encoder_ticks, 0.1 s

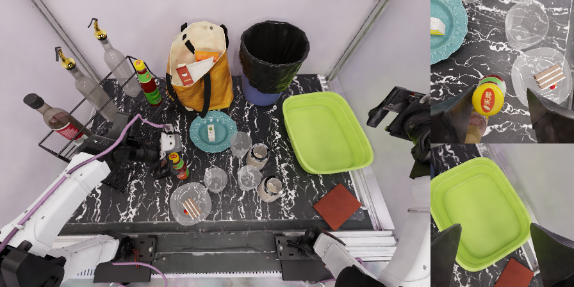R joints -32 68 78 -38 -9 -4, 310 -468 336, 83 -33 -44, -37 -93 0, 86. L joints -17 79 62 -46 46 52, 255 125 169, 9 -77 -63, -99 -16 5, 68. Camera 28 -13 780, 43 1 -90, -1 -100 -2
1680,2819,2939,1619,1941,1999,86,1856,2948,2748,1519,2566,2636,68

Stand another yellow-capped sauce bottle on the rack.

1680,2819,2939,1619,1941,1999,86,1856,2949,2744,1555,2538,2614,68
